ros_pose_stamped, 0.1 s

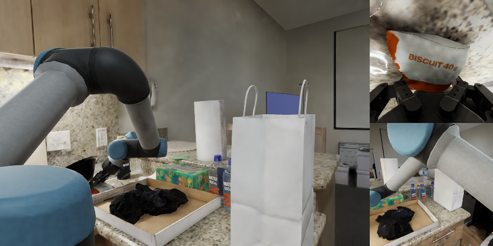R 407 693 25, -44 50 -74, -81 -58 9, 77. Camera -61 -257 364, 76 65 -6, 65 -76 -3
pose: {position: {x: 0.4071, y: 0.6931, z: 0.0252}, orientation: {x: -0.822, y: 0.441, z: 0.337, w: 0.126}}
gripper: {position: 0.0774}

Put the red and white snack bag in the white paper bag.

pose: {position: {x: 0.4340, y: 0.6952, z: 0.0615}, orientation: {x: -0.822, y: 0.441, z: 0.337, w: 0.126}}
gripper: {position: 0.0770}
